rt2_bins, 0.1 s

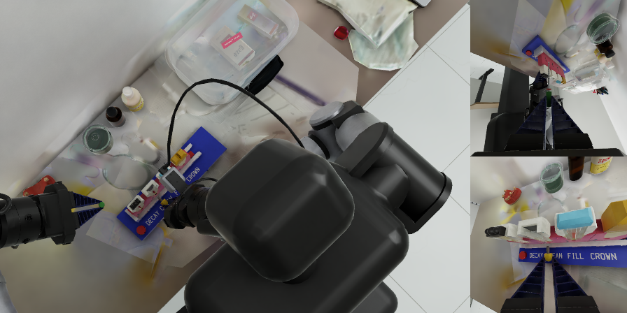R 278 78 51, 57 34 -75, 9 -93 -35, 15. L 351 185 208, -26 -60 -76, 85 -51 12, 11. Camera 55 67 1439, 14 -13 -98, -69 -72 0

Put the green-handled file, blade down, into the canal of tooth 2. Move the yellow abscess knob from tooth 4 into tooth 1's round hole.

0 128 133 128 127 130 127 233 128 127 128 124 133 131 244
